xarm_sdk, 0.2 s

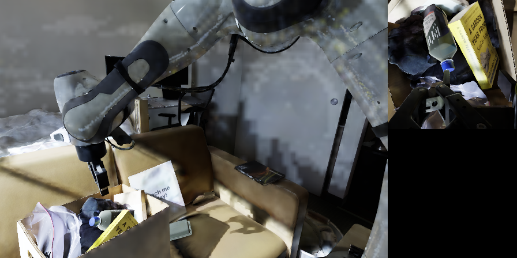R 626 308 93, 11 -13 -98, -99 0 -12, 63. Camera 16 427 445, 76 -59 -28, -61 -79 2
arm.set_servo_cartesian([626.4, 308.0, 93.0, -173.3, -7.4, -91.1])
arm.set_gripper_position(611)

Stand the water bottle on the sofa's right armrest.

arm.set_servo_cartesian([650.6, 324.1, 68.1, -172.8, -8.5, -82.3])
arm.set_gripper_position(616)
